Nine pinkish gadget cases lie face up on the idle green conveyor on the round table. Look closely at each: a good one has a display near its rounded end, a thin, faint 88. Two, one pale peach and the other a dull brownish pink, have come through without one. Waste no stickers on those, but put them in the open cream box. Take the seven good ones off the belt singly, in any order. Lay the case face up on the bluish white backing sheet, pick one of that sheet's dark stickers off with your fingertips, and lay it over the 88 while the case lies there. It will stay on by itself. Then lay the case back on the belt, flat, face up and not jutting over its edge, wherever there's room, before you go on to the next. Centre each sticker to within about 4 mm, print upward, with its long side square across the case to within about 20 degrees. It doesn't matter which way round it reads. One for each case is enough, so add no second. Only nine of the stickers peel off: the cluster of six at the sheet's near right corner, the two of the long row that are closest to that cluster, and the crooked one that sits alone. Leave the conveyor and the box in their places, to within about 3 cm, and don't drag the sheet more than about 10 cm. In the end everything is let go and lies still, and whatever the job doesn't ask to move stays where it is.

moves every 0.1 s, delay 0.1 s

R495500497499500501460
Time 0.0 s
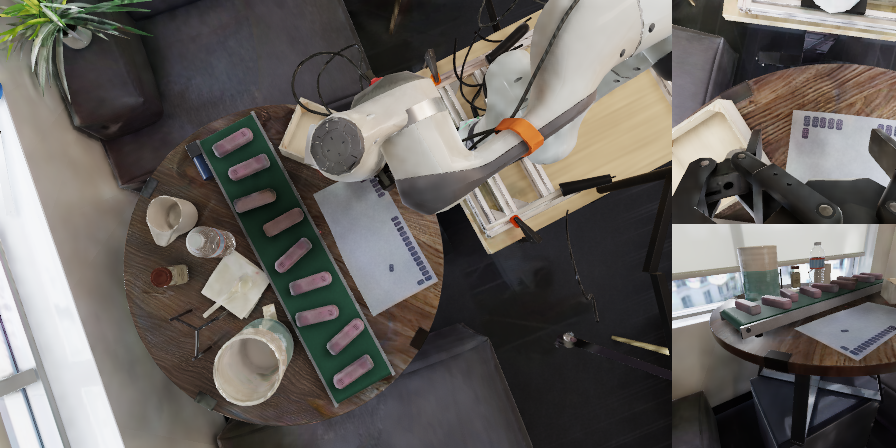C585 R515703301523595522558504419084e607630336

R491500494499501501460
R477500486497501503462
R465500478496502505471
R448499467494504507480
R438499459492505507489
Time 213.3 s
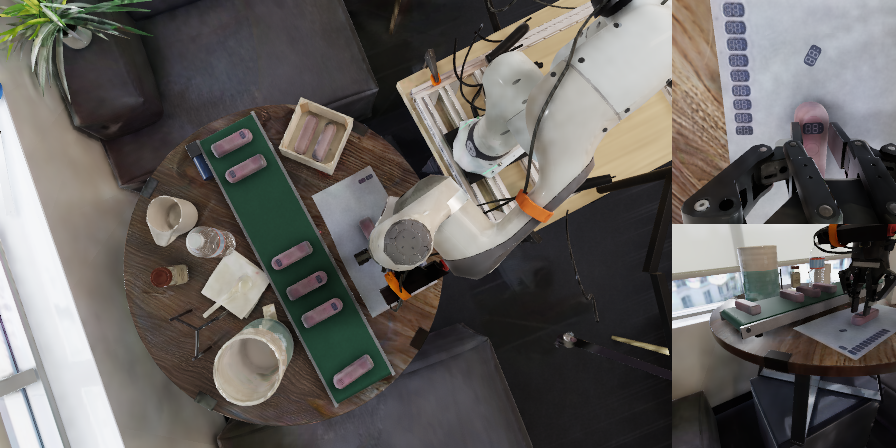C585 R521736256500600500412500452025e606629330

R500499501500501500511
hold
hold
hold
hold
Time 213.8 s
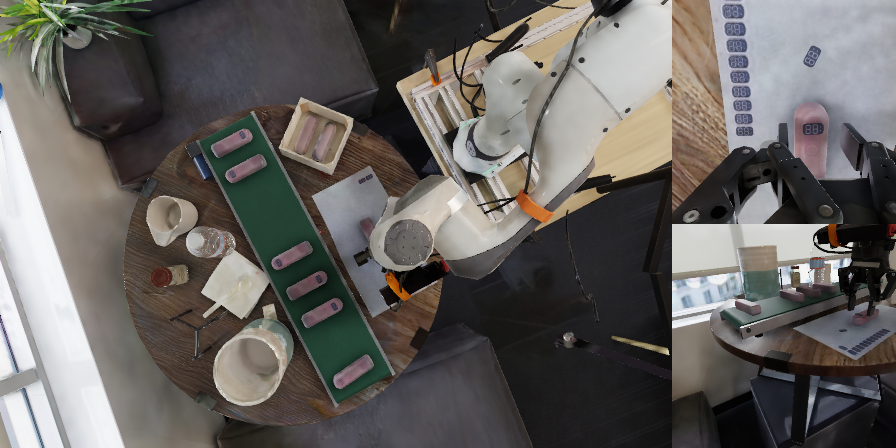C585 R521736256500600500412500453044e606629330

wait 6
R497505507
R494509512
R490514517
R487517520
R489513515
R492509509500497501500
R494504503500496501500
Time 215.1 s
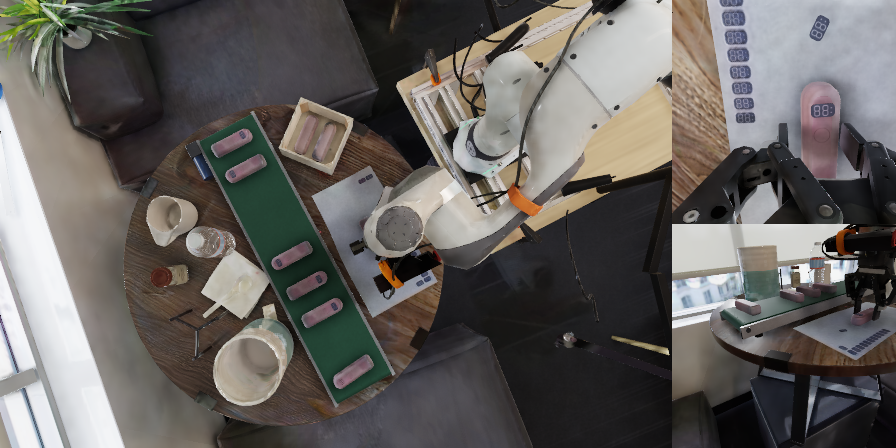C585 R519740261501600500411501455044e606629331

R494502500500496501500
R494502500500497501500
R494502500500497501500
R495502500
R496502500
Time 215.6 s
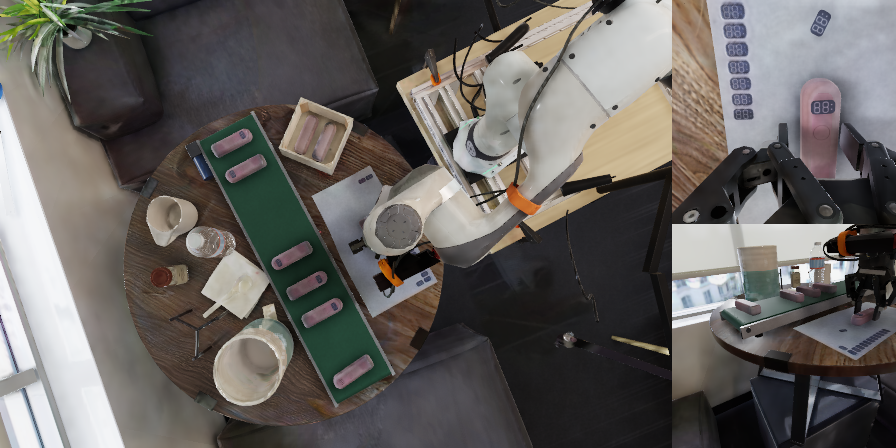C585 R519740262501600500411501454044e606629331

R498502500
R499502500
hold
hold
hold
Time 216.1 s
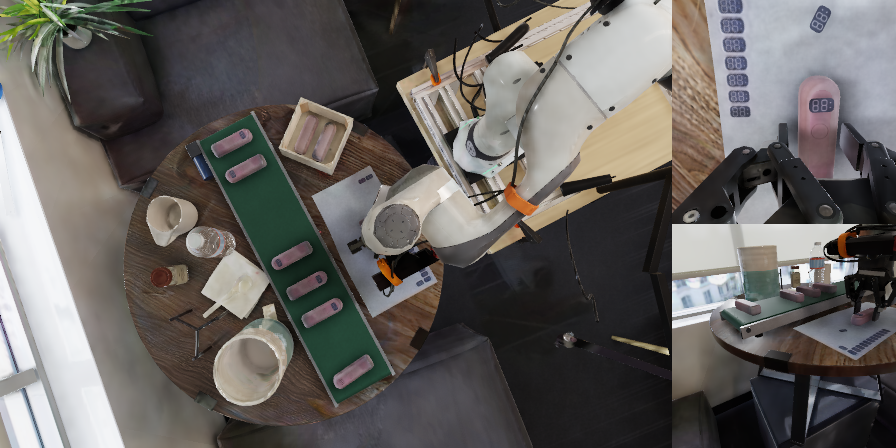C585 R518741262501600500412501452044e605629330

hold
hold
R499499499500500500460
R499499499500500500460
R499499499500500500460
R500499499500500500468
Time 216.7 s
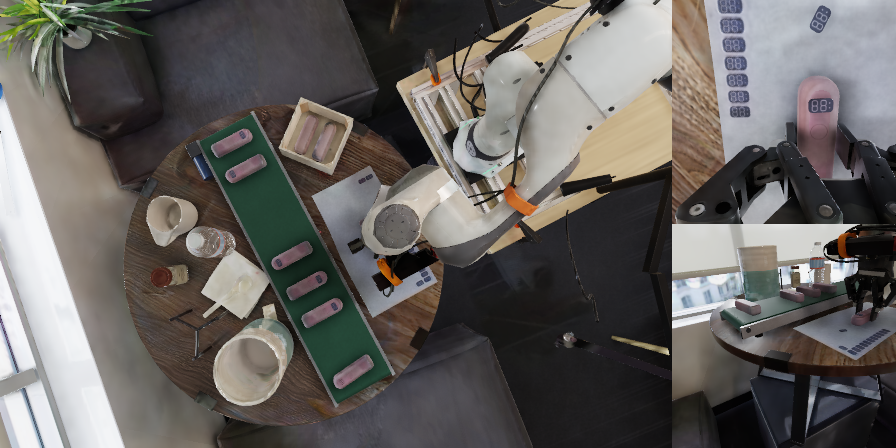C585 R518741262501600500412501452033e605629330

R500499499500500500471
R500499499500500500471
R500499499500500500471
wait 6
R500495500
R500490500
R501476500
R502464501
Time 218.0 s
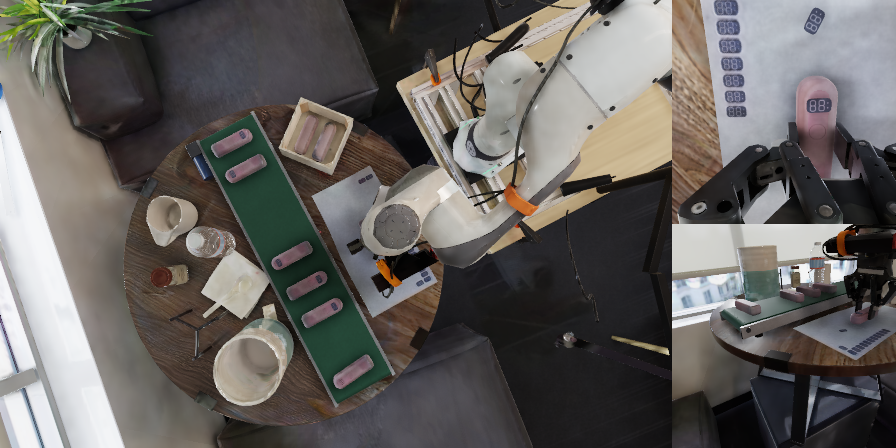C585 R517740261500600500412500452030e605629330

R501452495501494500490
R499446489501488500490
R494451473501476499490
R490460459501466499490
R484476442501454498490
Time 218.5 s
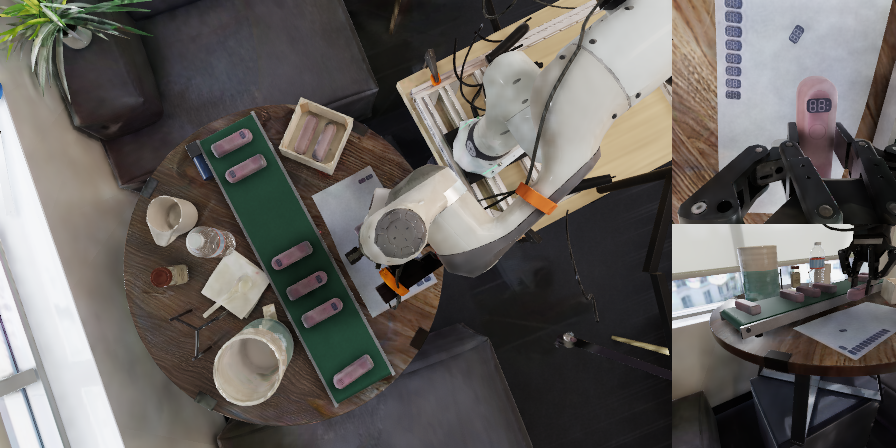C585 R515723256498600499420498440030e605629330

R478490430502447498490
R474500423503443497490
R471505420504441497490
R470506419504440497490
R469504419504440497490
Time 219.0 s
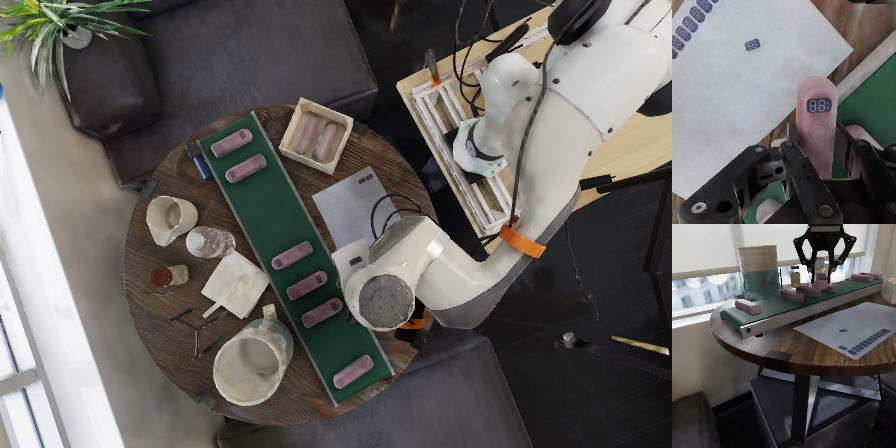C585 R507718231497600498477497403030e590630319

R472502427503446498490
R475500434503452498490
R482504450503464498490
R487507463502473498490
R493517478502484498490
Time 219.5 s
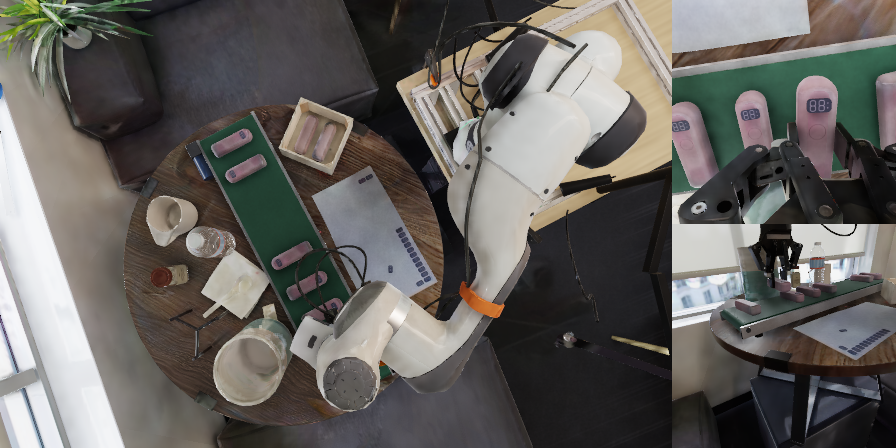C585 R497720207499600499538499407030e572638303

R498526489502491499490
R501526496502495499490
R502523496
R502515496
R503509497
